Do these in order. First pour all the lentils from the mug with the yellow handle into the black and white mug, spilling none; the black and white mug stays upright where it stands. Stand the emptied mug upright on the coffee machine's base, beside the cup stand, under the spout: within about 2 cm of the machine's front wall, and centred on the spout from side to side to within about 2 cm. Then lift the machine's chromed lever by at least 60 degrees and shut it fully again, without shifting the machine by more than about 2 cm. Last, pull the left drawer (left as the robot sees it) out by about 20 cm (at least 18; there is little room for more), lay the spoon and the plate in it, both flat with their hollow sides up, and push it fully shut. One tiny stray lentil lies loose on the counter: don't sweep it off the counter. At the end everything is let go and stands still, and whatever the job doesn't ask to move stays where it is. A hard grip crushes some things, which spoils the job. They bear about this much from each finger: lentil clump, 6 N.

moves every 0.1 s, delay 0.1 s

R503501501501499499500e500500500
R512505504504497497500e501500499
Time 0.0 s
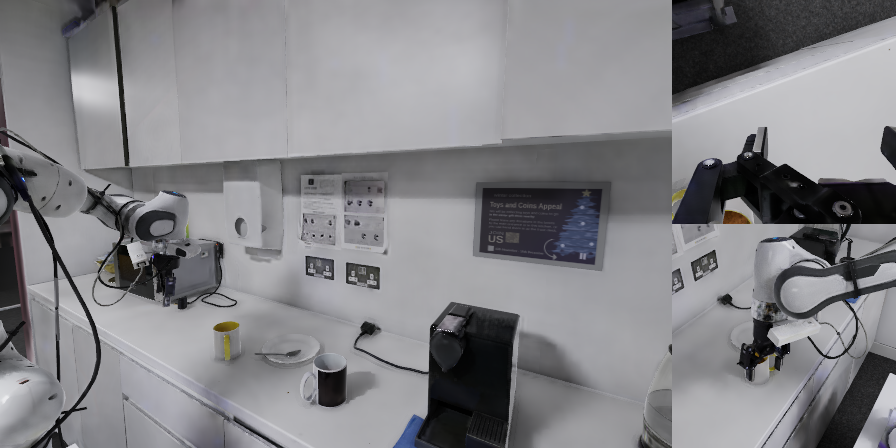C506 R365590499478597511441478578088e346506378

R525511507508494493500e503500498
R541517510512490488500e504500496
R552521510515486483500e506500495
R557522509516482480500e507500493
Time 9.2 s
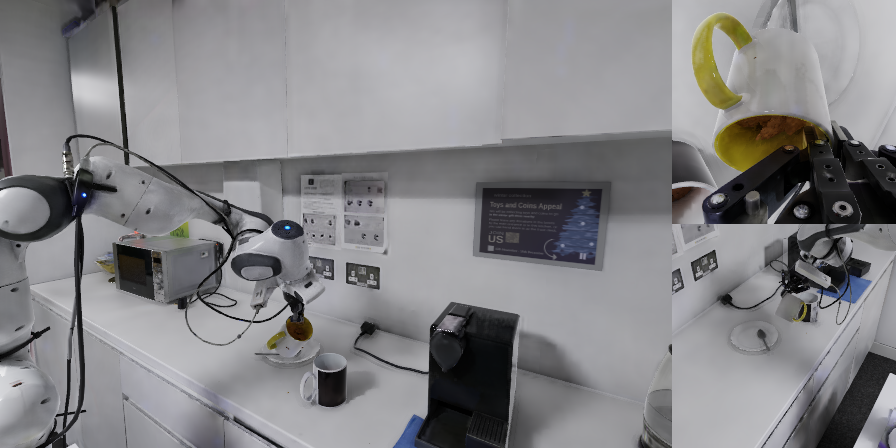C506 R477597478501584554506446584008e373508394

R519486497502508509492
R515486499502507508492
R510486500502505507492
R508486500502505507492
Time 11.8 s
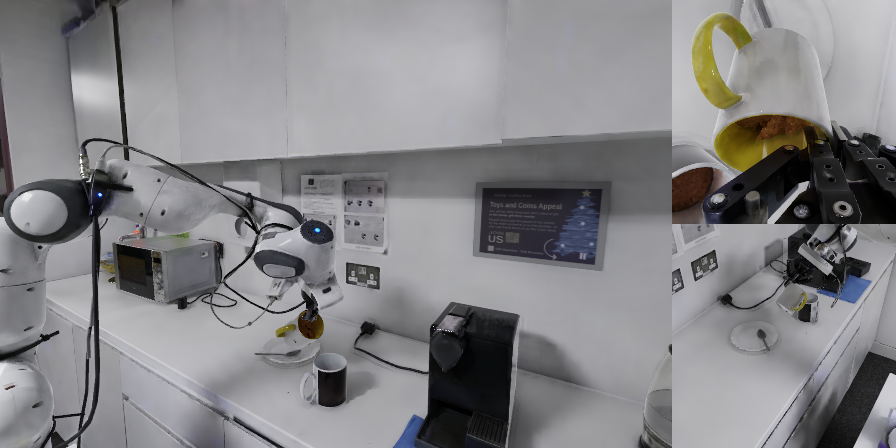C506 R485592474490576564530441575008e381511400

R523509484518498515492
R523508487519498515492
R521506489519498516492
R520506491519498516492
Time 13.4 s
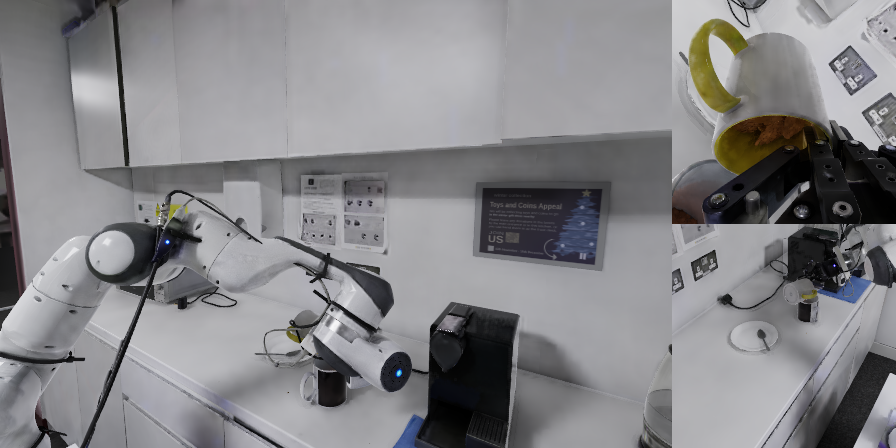C506 R496592463465515592561429535008e413531401

R507503497506501510492
R507503497506501510492
R507503497507501510492
R507502496508500510492
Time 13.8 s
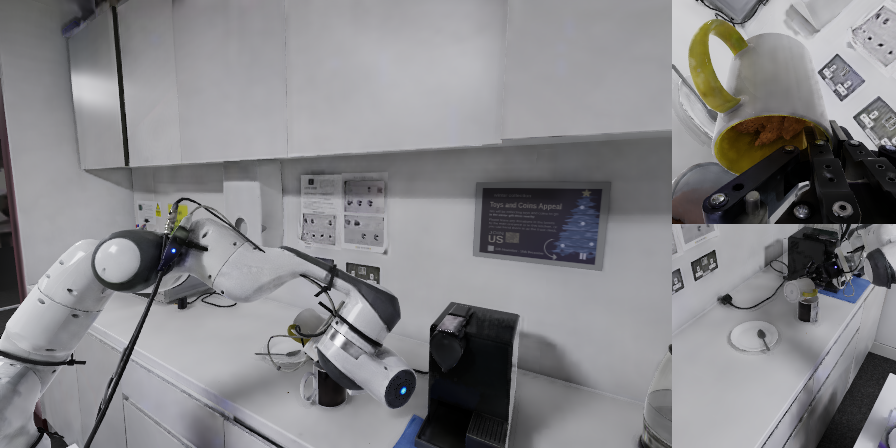C506 R497592462464506593566431530008e416534400

R508502495508500511492
R509502494509500512492
R510501494510500513492
R510500493511500514492
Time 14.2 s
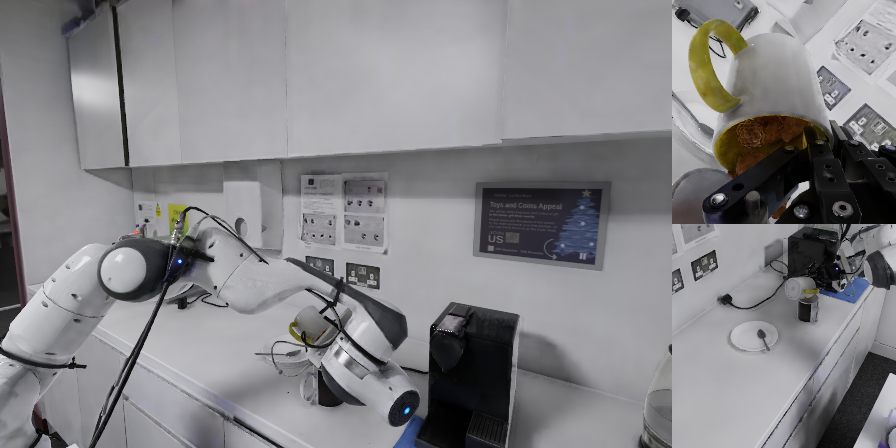C506 R498590460464495593571434524008e419538398

R510501493512500514492
R510502493511500514492
R510503494510500513492
R508505496506500510492
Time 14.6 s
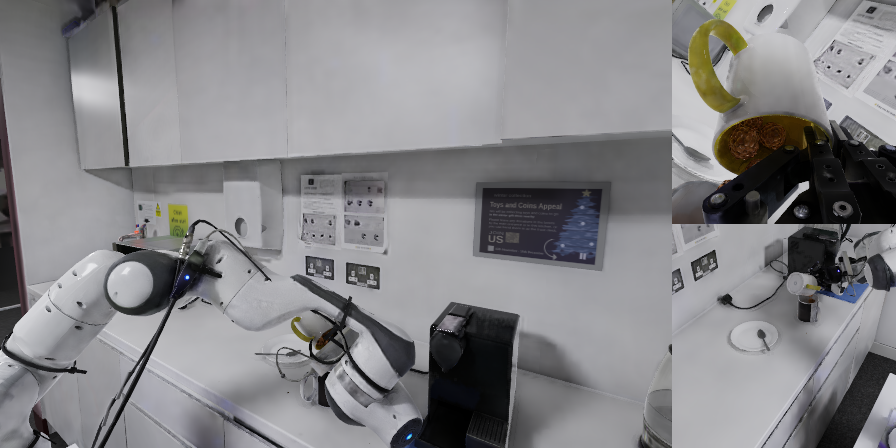C506 R500589458465481592577438517008e422542396

R506506498503500507492
R504507500501500505492
R503506501500500504492
R502504503498500502492
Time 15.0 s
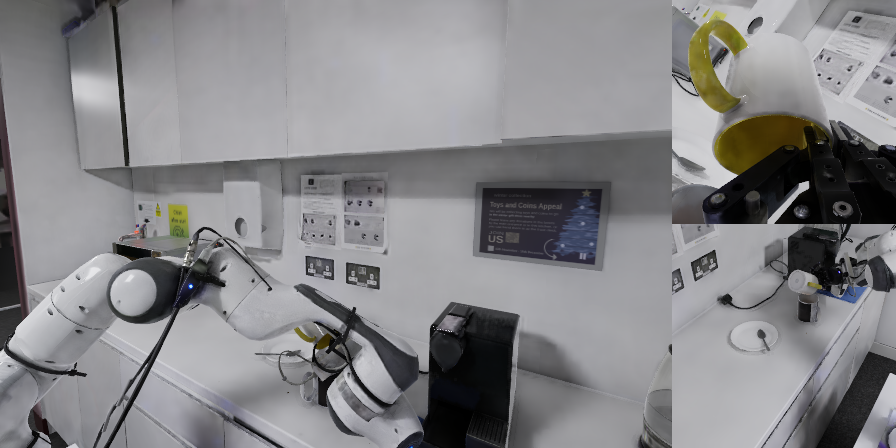C506 R501588457466476591579441515008e424544395

R500502504495500500492
R497496507490500495492
R494491510485501491492
R490484514480501486492
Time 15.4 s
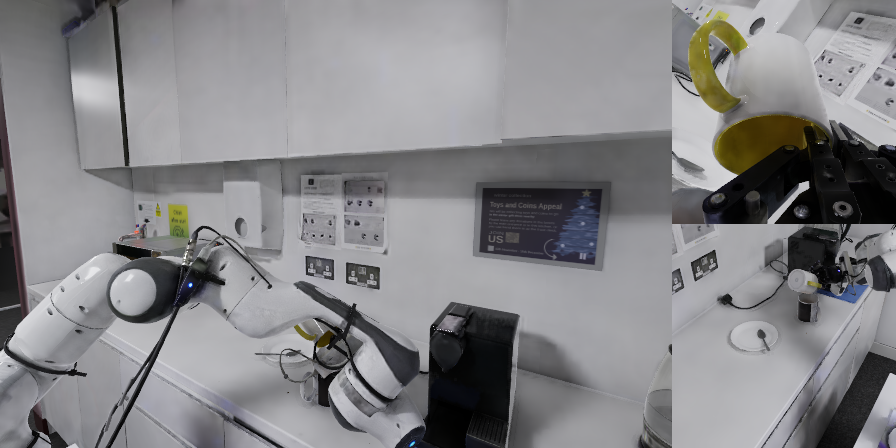C506 R501586458464480591577439518008e422541395

R487477516477502483492
R485473516477503482492
R485474515479503483492
R486482510483504487492
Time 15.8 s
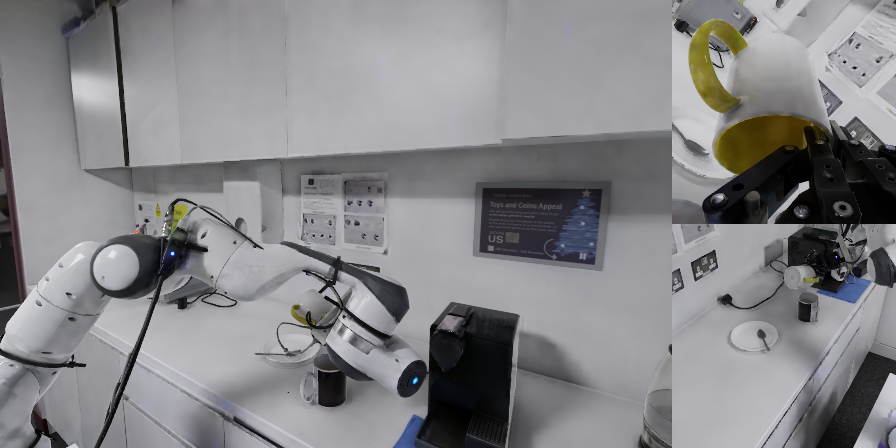C506 R498576463461505592566431532008e415533397

R488490506487504491492
R492502501491504495492
R495509499494504498492
R497514497495504500492
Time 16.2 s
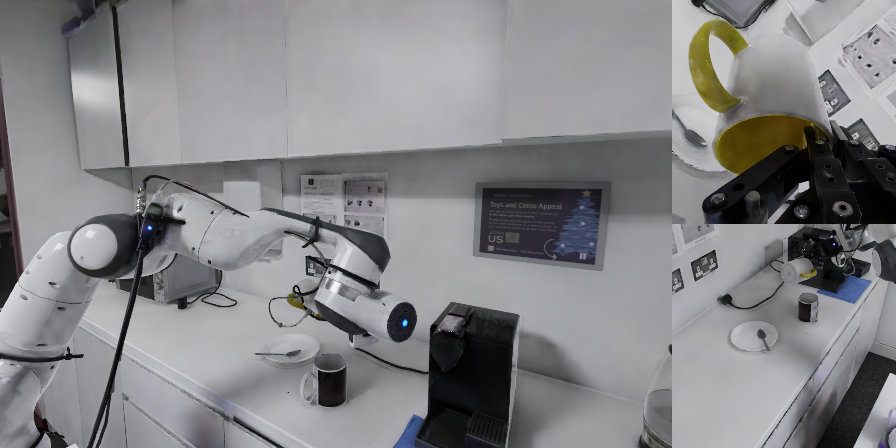C506 R496570465462516591560429537008e408526398

R498515498496504500492
R498513498496503500492
R498511499496503500492
R497508499497502500492
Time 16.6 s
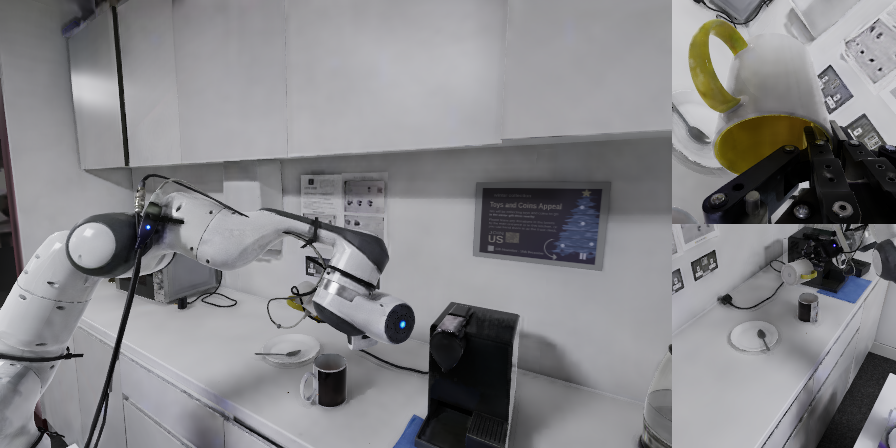C506 R496573465464518592561430537008e407525398

R497504500
R498501499
R499499499
hold
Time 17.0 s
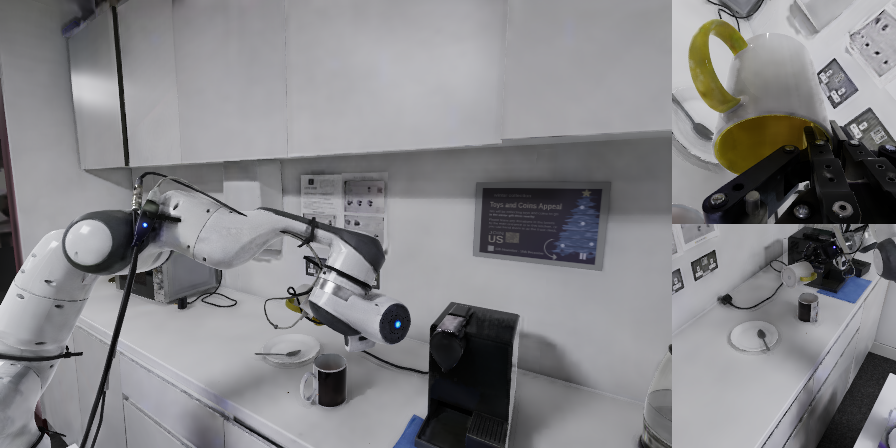C506 R495574465465519592562431538008e406524398

hold
hold
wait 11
R501499498499499496492
R502497495497497493492
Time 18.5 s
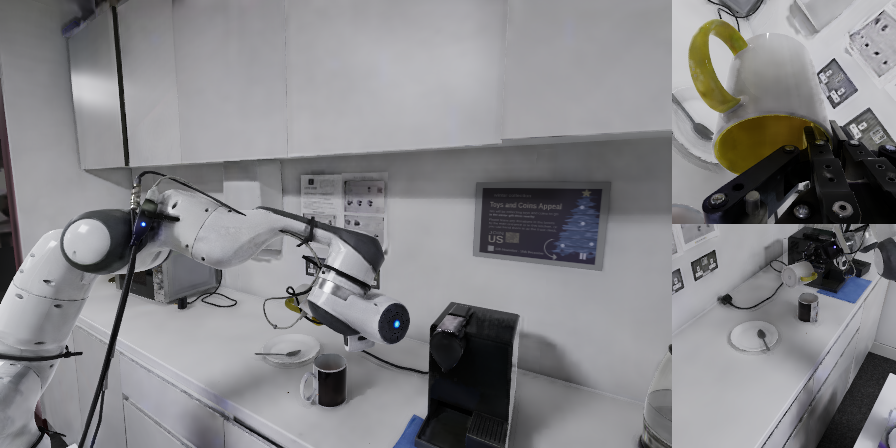C506 R495574465465519592561431538008e406524398

R503494489494495486492
R505491483492493481492
R506488479491492477492
R506487478490491475492
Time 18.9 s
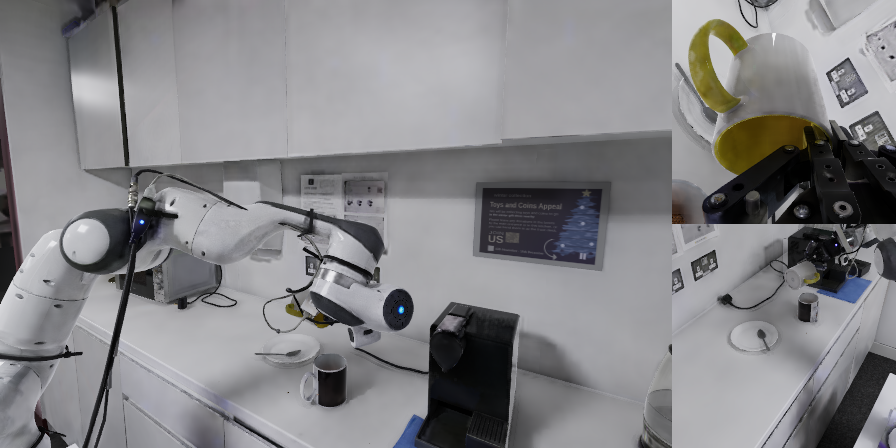C506 R496574462463529589550425545008e406524398

R505487478490491475492
R505489478489491474492
R505491479489491474492
R505493479489490474492
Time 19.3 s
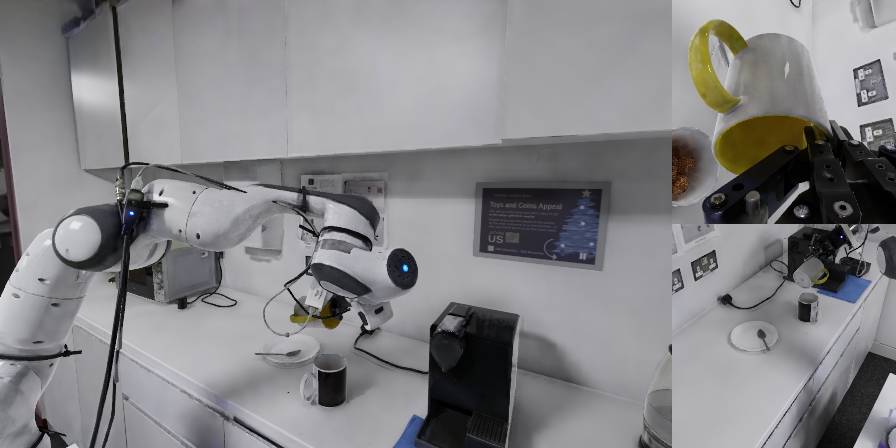C506 R497571454465549580522422558008e403522397

R504495479490490474492
R504496479490490474492
R504499478490491474492
R503500478490491474492
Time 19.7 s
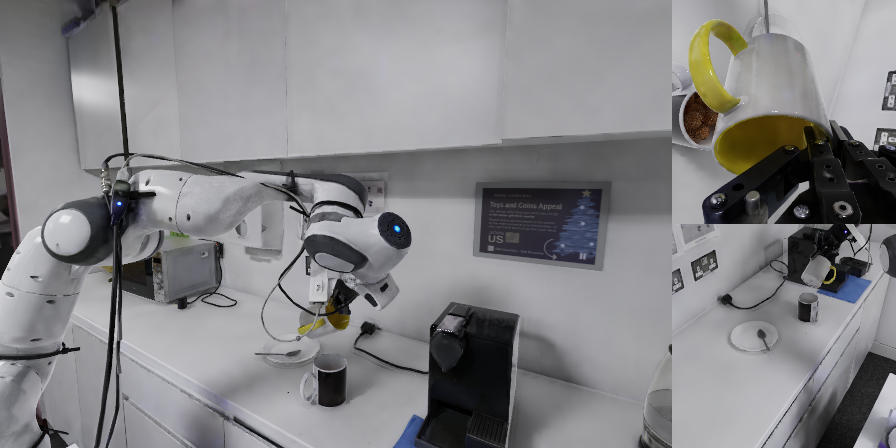C506 R499571449471564571499426567008e400520397

R501504478491490474492
R499507478491490475492
R497510477491490475492
R496513477491490475492
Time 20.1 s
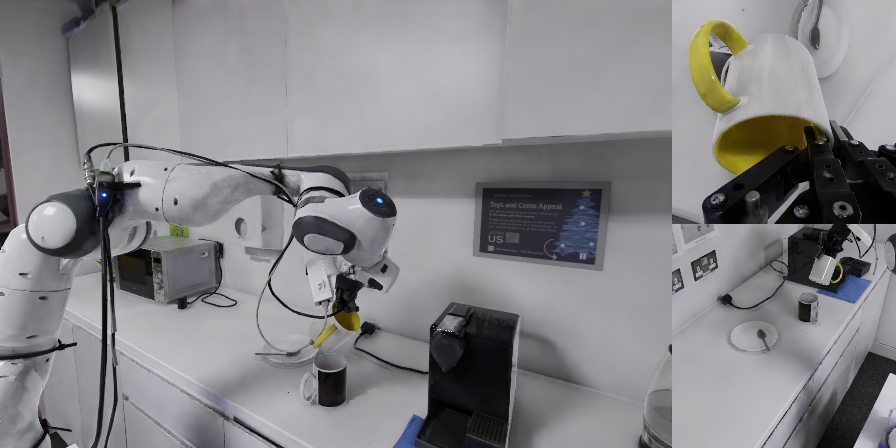C506 R502573443483578560474438574008e394516396

R495515477492489474492
R494516477492489474492
R493519477492489474492
R492520477491489475492
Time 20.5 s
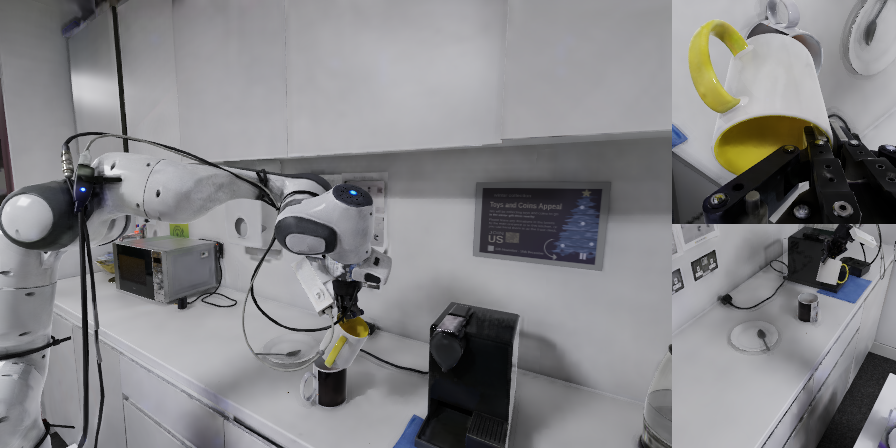C506 R505578436499587550453456576008e386512394

R491521478491488475492
R491520480492488476492
R490515485494490481492
R490512488495492484492
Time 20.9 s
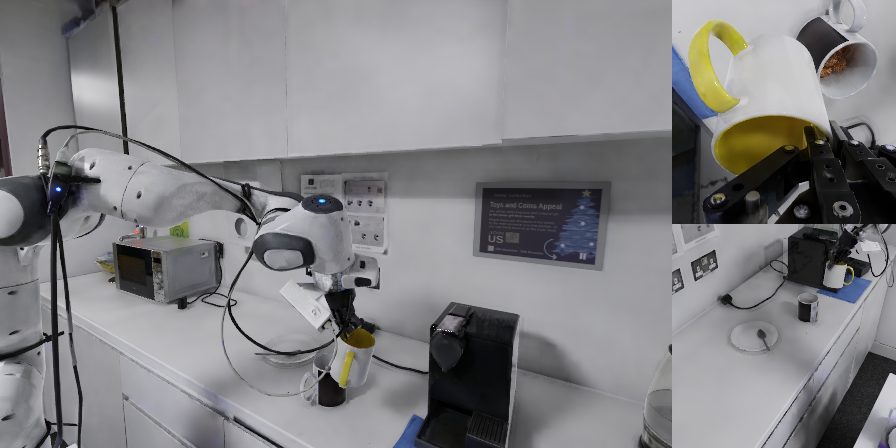C506 R506586429515590541438476575008e378509390

R491509490496493486492
R493507491496493487492
R494506492497494488492
R494504493497495489492
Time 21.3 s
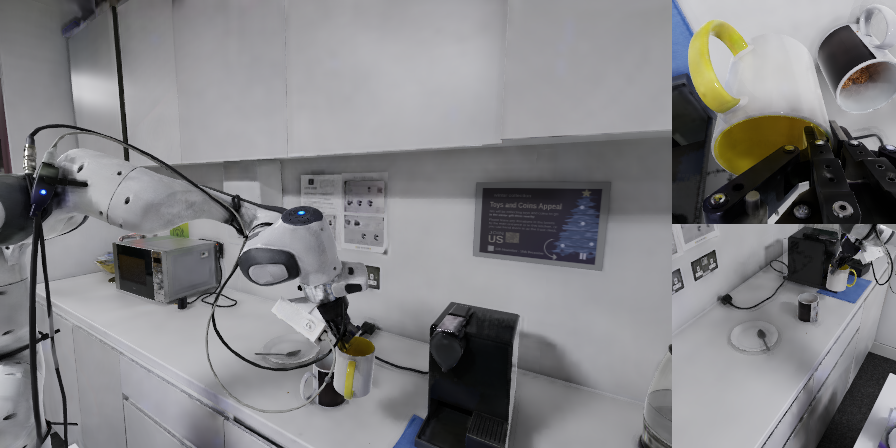C506 R505590426524590538432488572008e374507387

R495503493497495490492
R495503494497495491492
R495502494497495491492
R495500496498496492492
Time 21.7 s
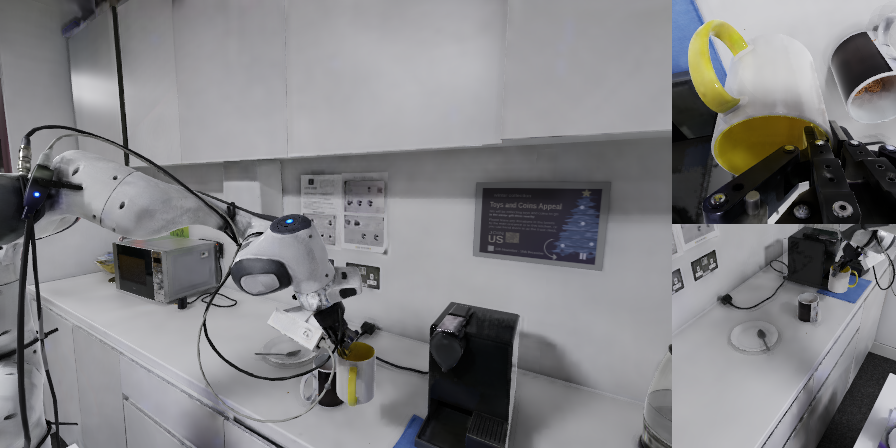C506 R505593424529589536429495570008e372507386

R495498497499496494492
R495496499499497496492
R496494499500497497492
R497494500500498497492
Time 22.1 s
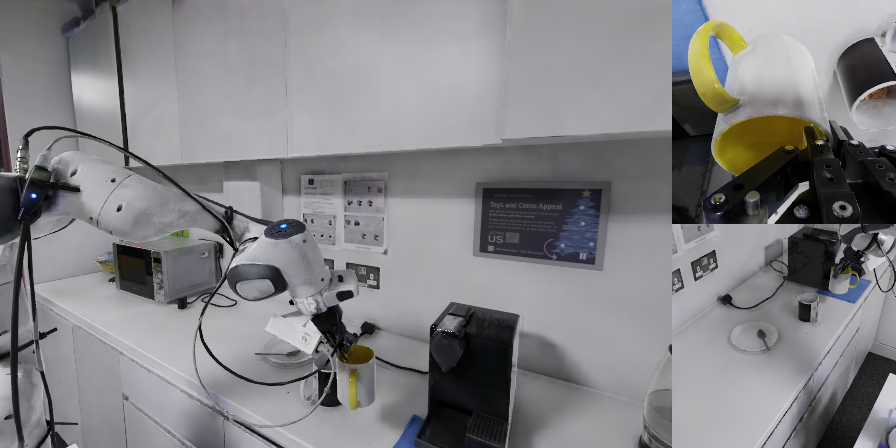C506 R505594423531588535428498569008e371507385

R497494500500498497492
R497495500500498497492
R497496499
R497498499
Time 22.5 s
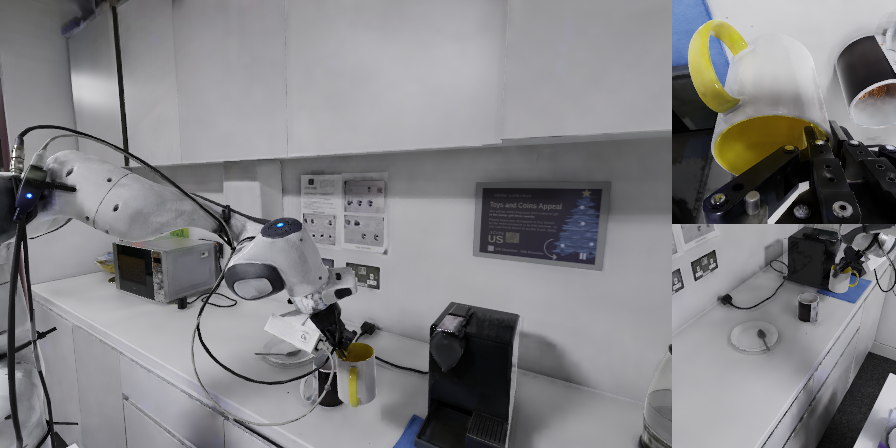C506 R505593424533587536427500568008e370506384

hold
hold
hold
R502501500
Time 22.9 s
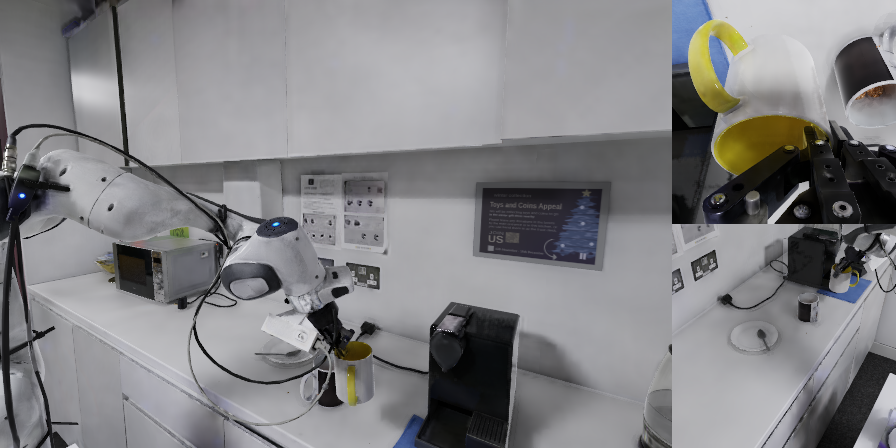C506 R503592423533587536426500567008e369506384

R502501500
R511505494499501501492
R520509489
R532515482499502502492
R542518479500503502492
R549520478500503503492
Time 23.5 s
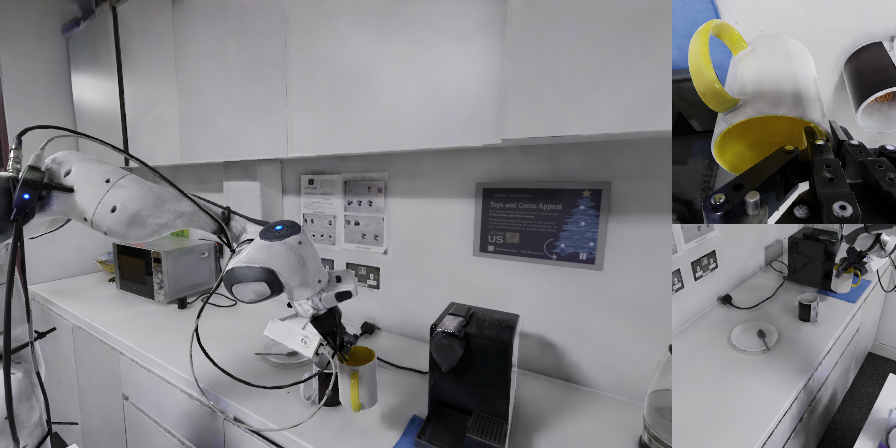C506 R506594420534587535427501568008e371507385

R540517485500501503492
R541517486500501504492
R542517486501501504492
R546517483501501504492
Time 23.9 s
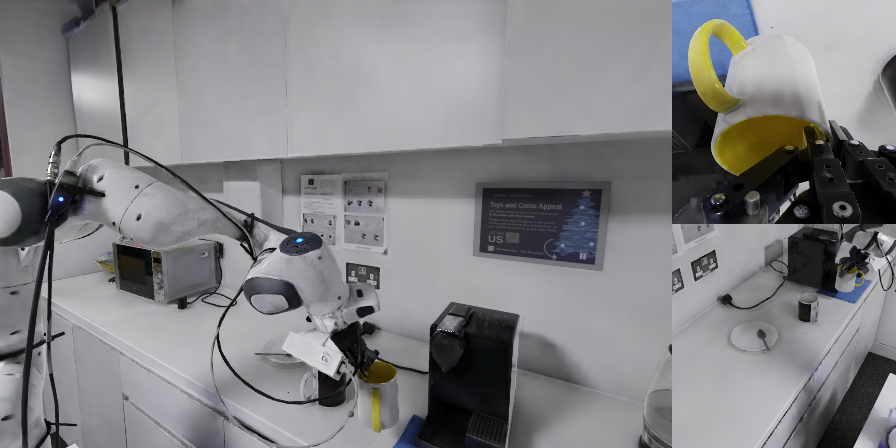C506 R516599413534588533429501570008e381510391

R539515486501500504492
R543516491501500504492
R546518498501500504492
R547517501502500504492
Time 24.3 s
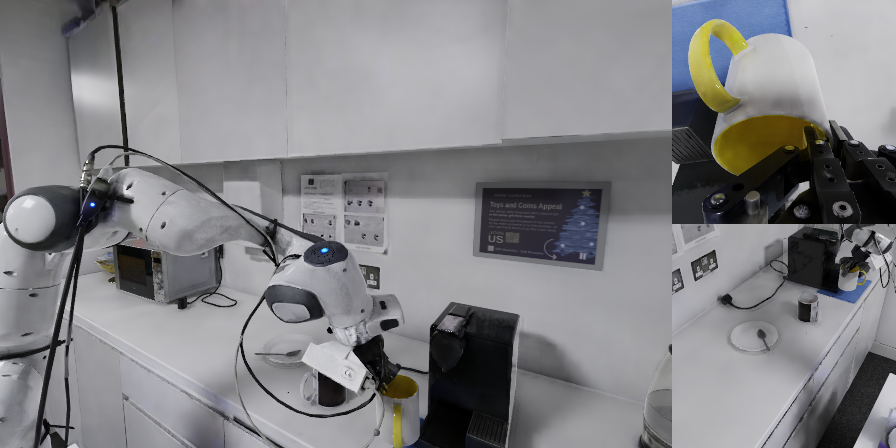C506 R526603408533589532430500571008e390514395

R550519510502500503492
R552519517502500503492
R542516517502499503492
R541516523502500503492
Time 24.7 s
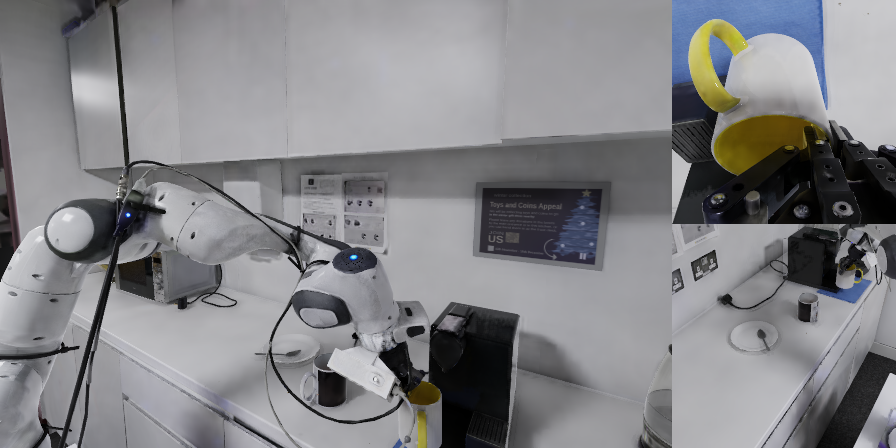C506 R537607409533589531430501571008e401521399

R541515527503501503492
R535515525504501503492
R528517521504501503492
R519519513504501504492
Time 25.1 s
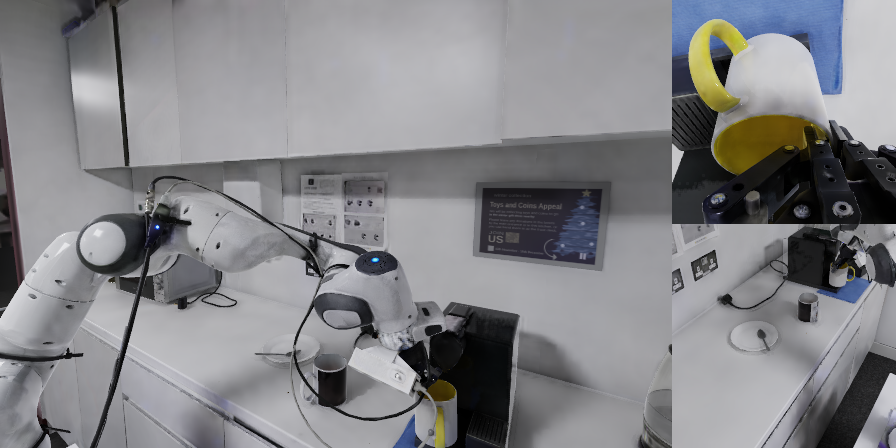C506 R546610416533589531429502571008e408528403

R513519508504501504492
R509514505504501504492
R507510504504501504492
R505506504504501503518
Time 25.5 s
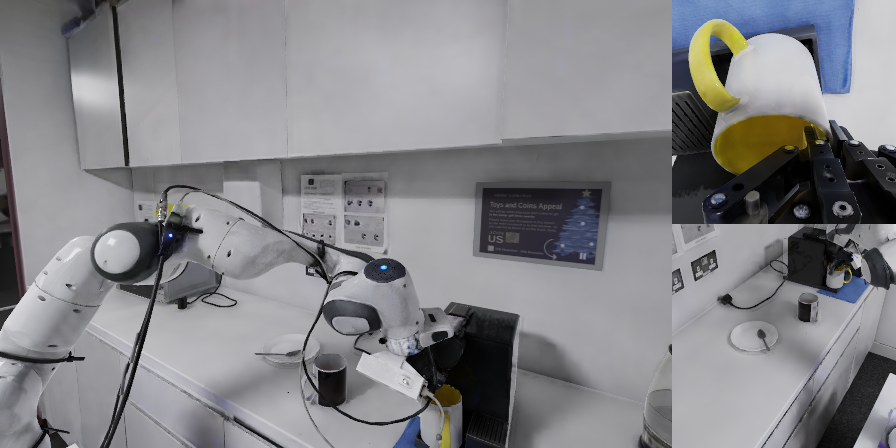C506 R549613417532590530429502571008e412531404

R504504504504501503518
R503504504504501503518
R501507504504501504509
R497501499504501504500
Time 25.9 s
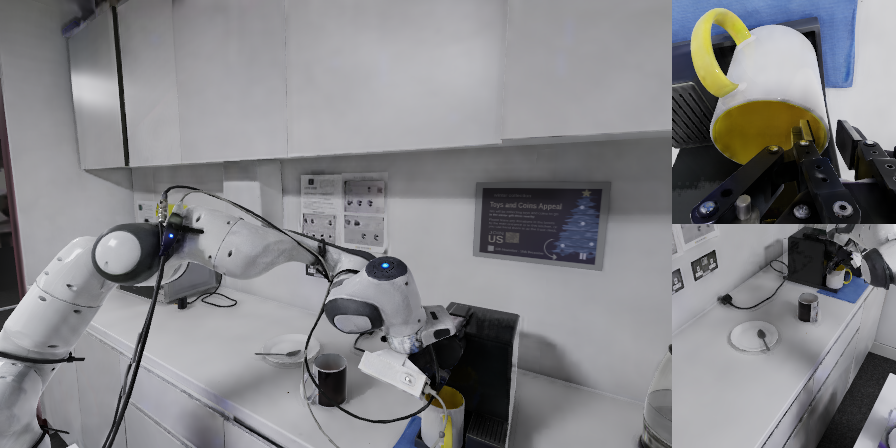C506 R550612418533589531429501571026e412532404

R495492494502501503500
R493479489502500501500
R489469488503500500500
R488466485507498496509
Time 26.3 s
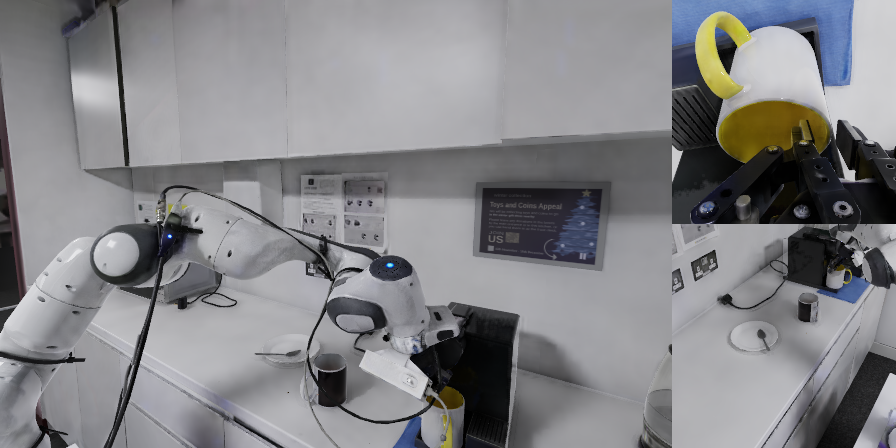C506 R550610416532589533430498571026e413531402

R488467483512497492509
R487469481516495488515
R485472479518493485508
R486471480519493483514
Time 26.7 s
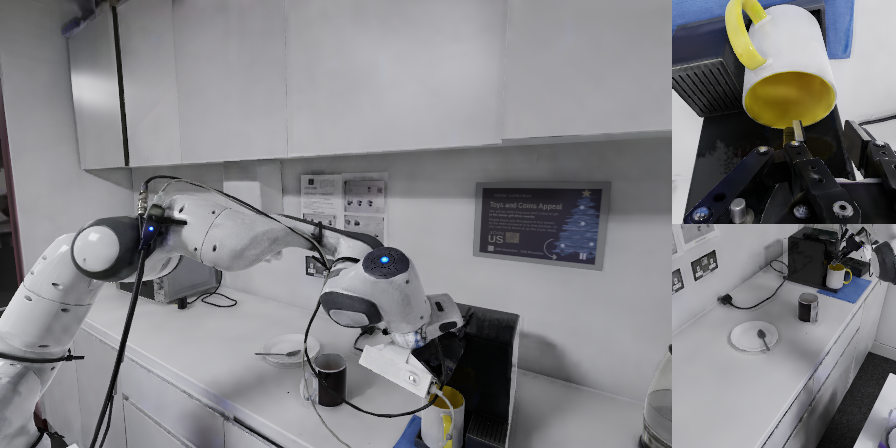C506 R551599411538581544428495570040e410527397

R487470482519494482508
R489467489518494482515
R491464496518493483508
R495461502518493483515
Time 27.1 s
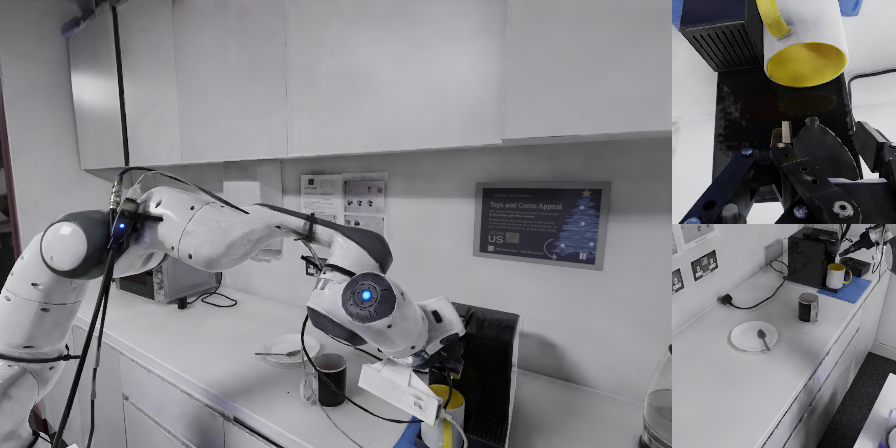C506 R552588405549562561424495565057e407523390

R499459505518493483508
R501460506518494483514
R503461506517494483507
R503470504513495486509
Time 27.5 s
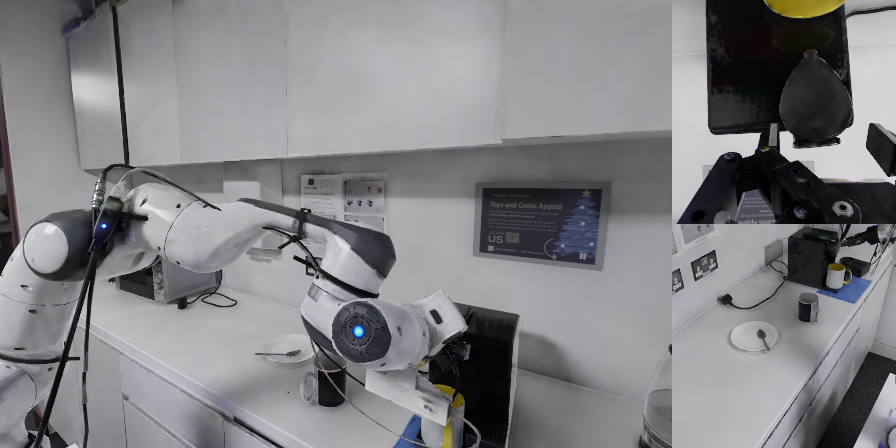C506 R553575406554539575420496559073e406522385

R503479503509496490500
R502491502505498494500
R502500502502499496500
R502506502
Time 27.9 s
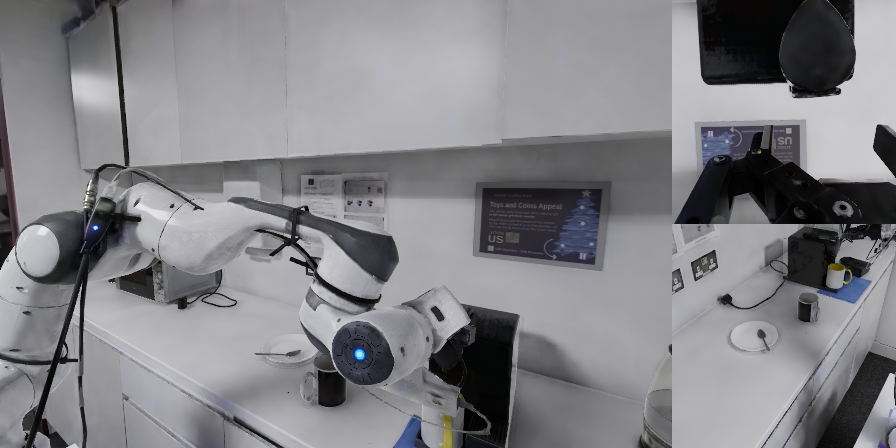C506 R554566407554525580418498557079e406522383

R501508502
R501509501
R501509500
R500508500
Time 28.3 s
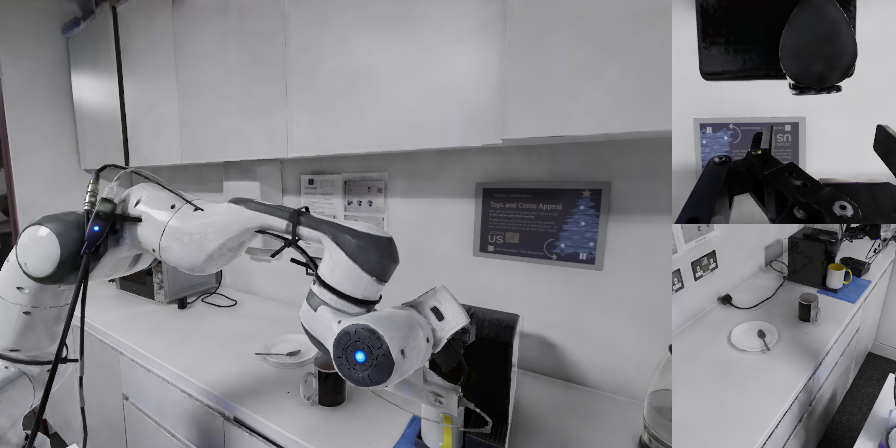C506 R554566407555524580417499556079e406523383

R500506500
R499503500
R499500500
hold
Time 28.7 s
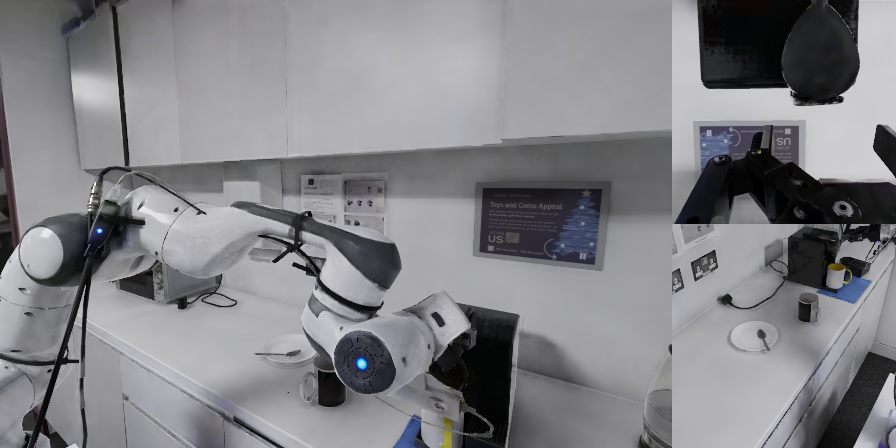C506 R555568407555524580417500556079e407523383

hold
hold
hold
hold
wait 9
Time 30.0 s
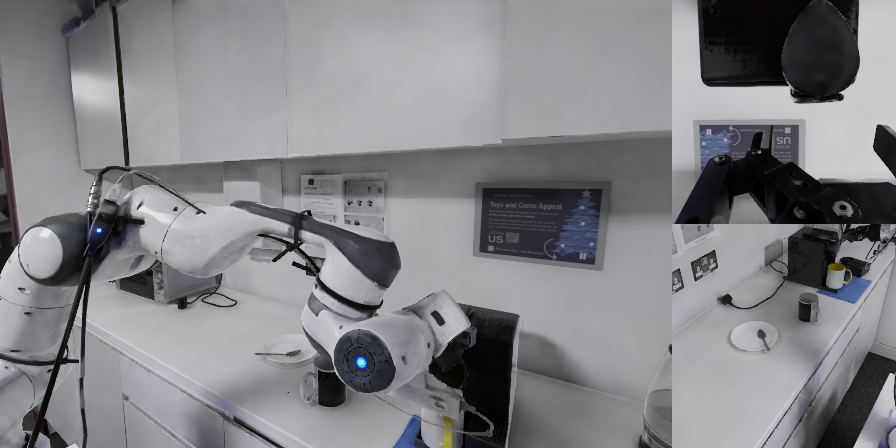C506 R554567407555524580417500556079e407523383

hold
R502504503502500499500
R505507506505500498500
R510514512509500494500
R516520515512500492500
R518523517511499492500
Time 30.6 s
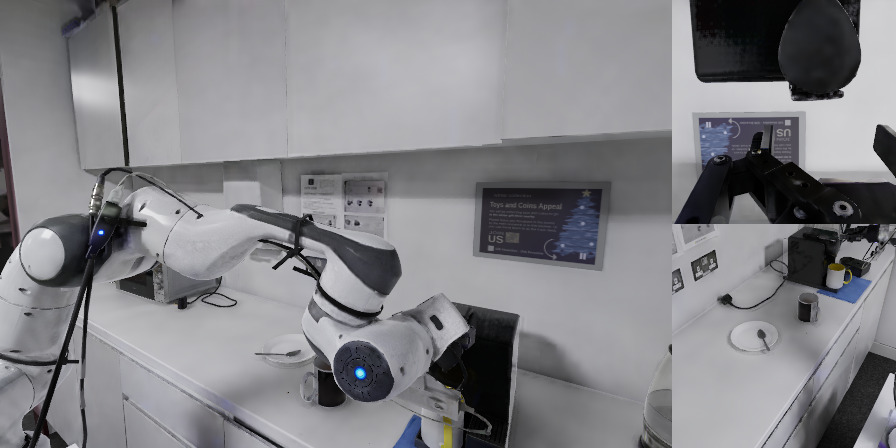C506 R556568410556515582418499557079e408524383

R518522517509499494500
R517515517505499496500
R516507517502500497500
R514502512
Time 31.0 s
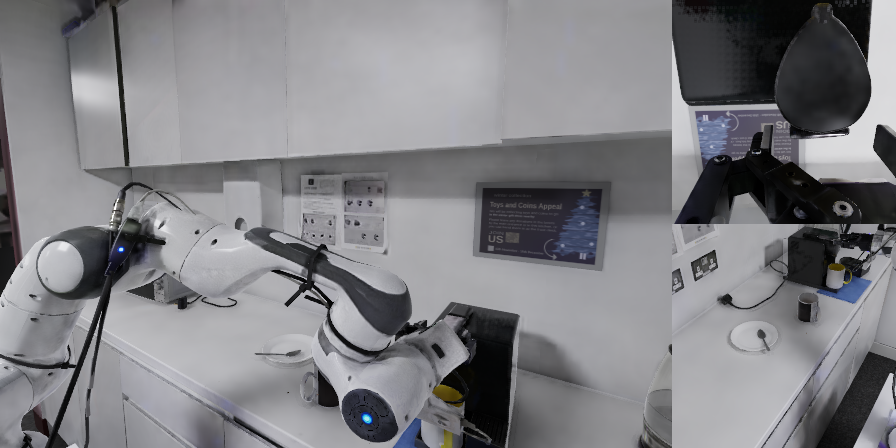C506 R558573415556506583417498556079e412528383

R512501507
R511503502499501499460
R510505501499501499460
R510506500499501499460
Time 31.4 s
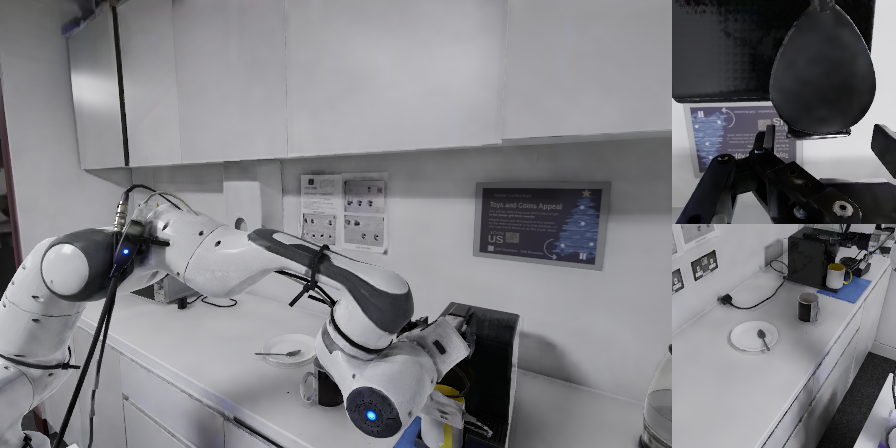C506 R559572417555505583417499556071e413529383

R509506500498501500460
R507505500498501500460
R504504502499500500460
R502490503499500499460
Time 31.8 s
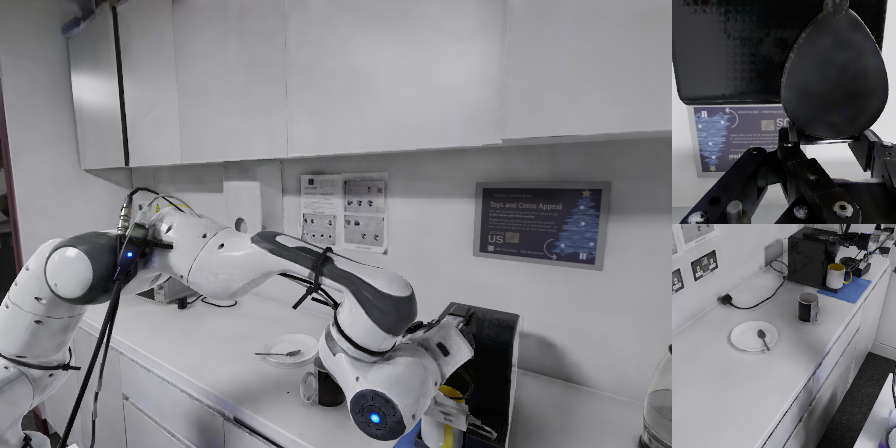C506 R561573417556505583417499556044e414530383

R503478503499500498460
R505469506499500498460
R507462508
R510459512
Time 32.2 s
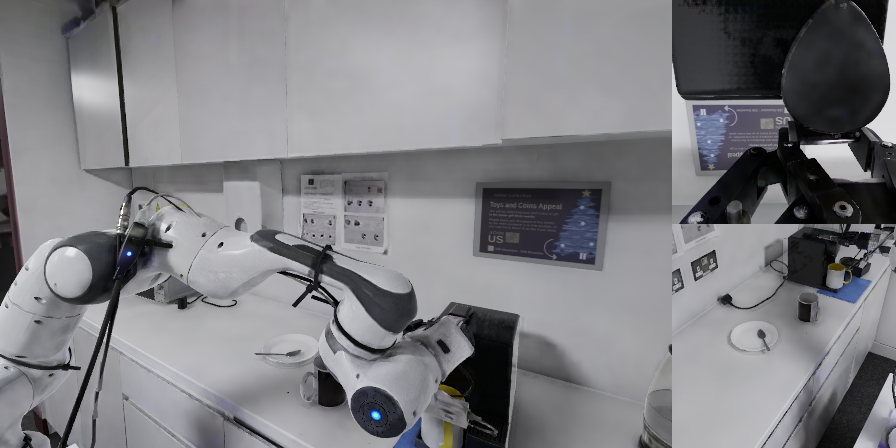C506 R561570417556504583417501556045e414529383

R513461515
R515468518
R516475519
R515482518
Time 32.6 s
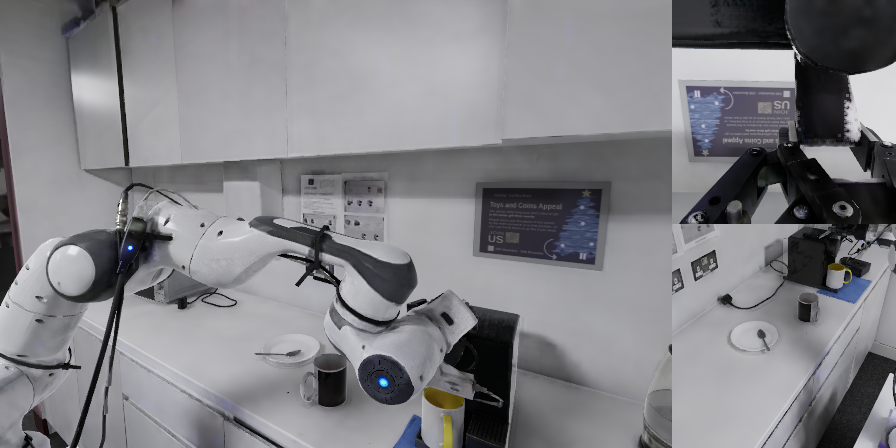C506 R564560421556503583417502556044e413529385

R513488516
R512493513499500503490
R511496512499500503490
R509498509499500503490
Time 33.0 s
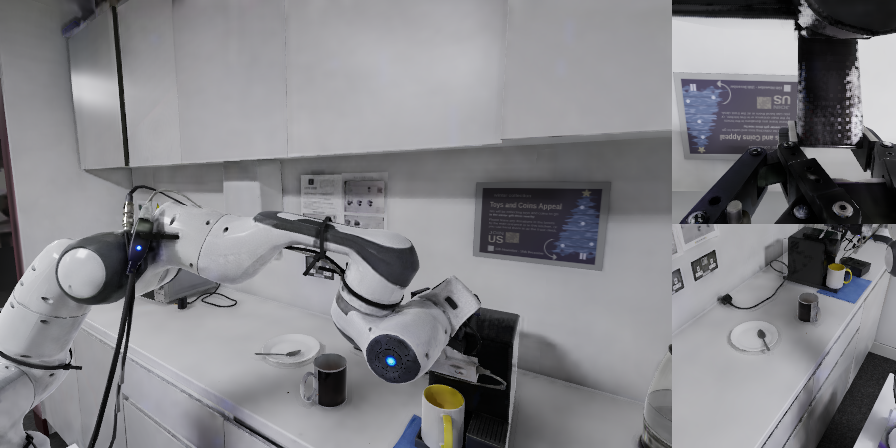C506 R567556425556503583417503555044e415531386

R508500509499501504490
R508501509499501504490
R508502509499501504490
R507503508499501504490
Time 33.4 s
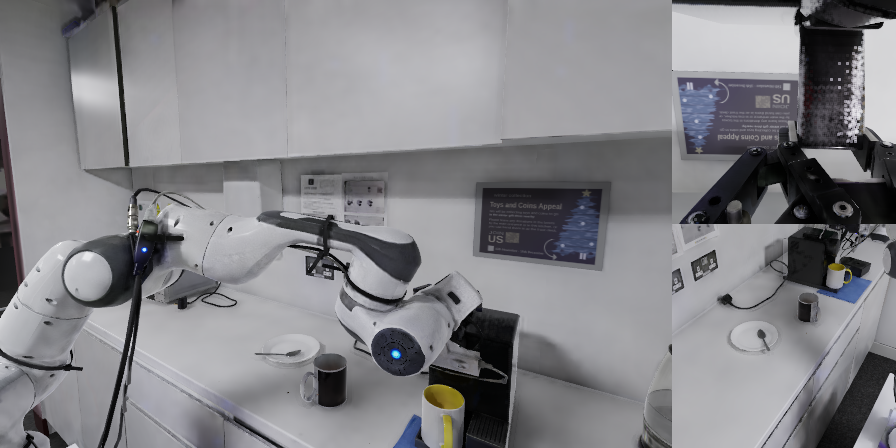C506 R568555427555503583417503555044e416532387

R506504506499501504490
R504505504499501504490
R503505503499501504490
R503506502499501504490
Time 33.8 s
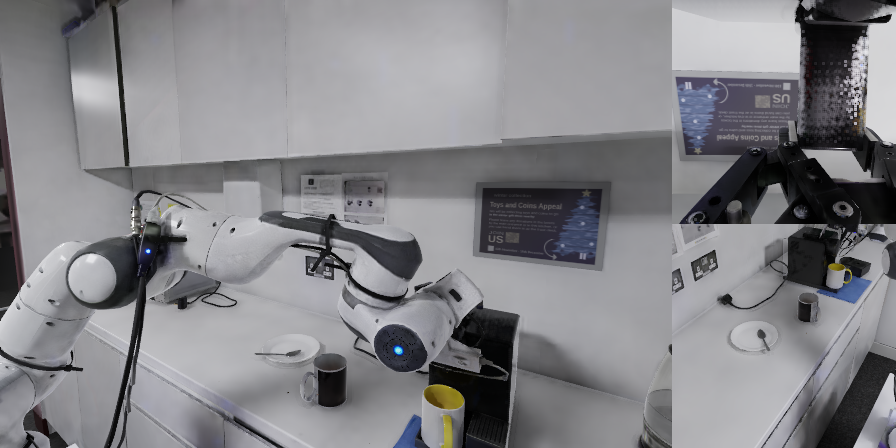C506 R569555429555502583417503555044e417533387

R503506502499501504490
R502506502499501504490
R502506501499501504490
R501506500500501503490
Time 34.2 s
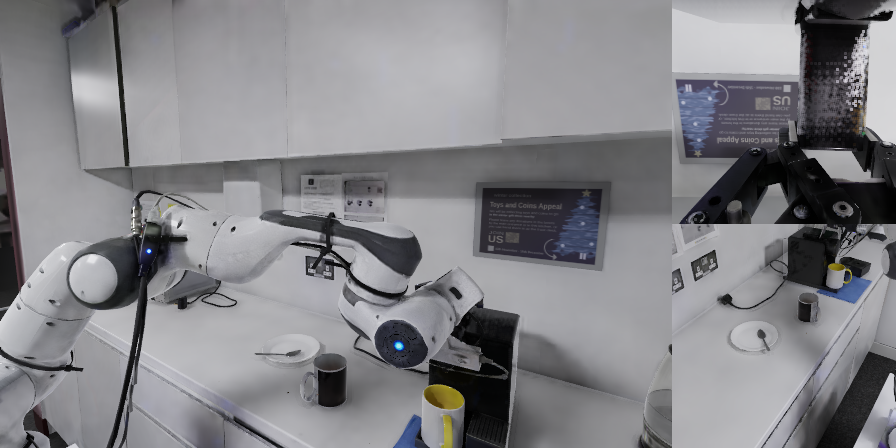C506 R569555429555504583417502555044e417533387

R501506499
R501506499
R500506499
R500506499
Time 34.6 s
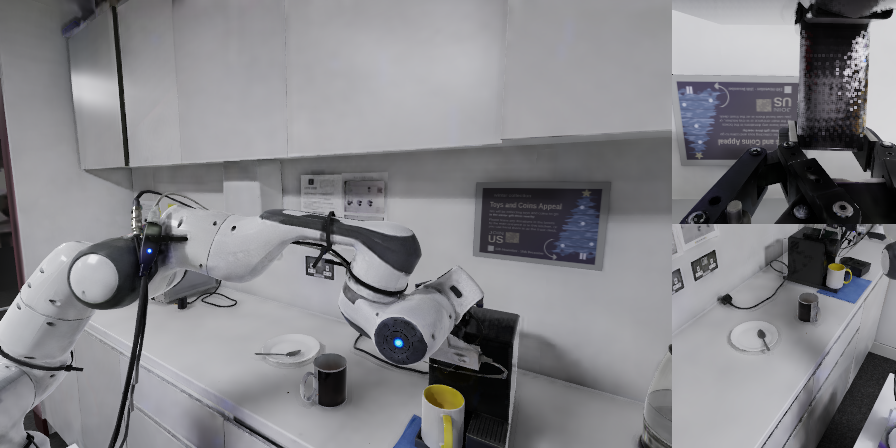C506 R570555429556505583417501556044e417533388

R494509492500501503490
R488513486500501504490
R484516480500501504490
R480519475500501504490
R478524471500501504490
R476528468
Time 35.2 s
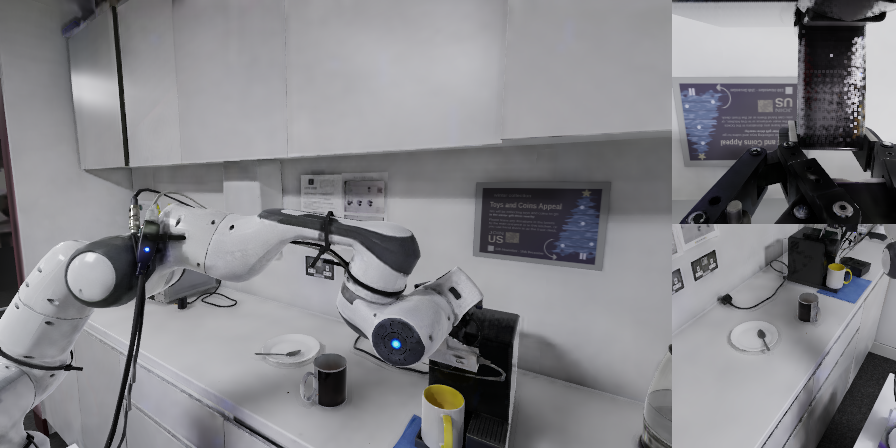C506 R569555428556505583417500556044e416532387

R476533468
R477537469
R479540472
R481542474
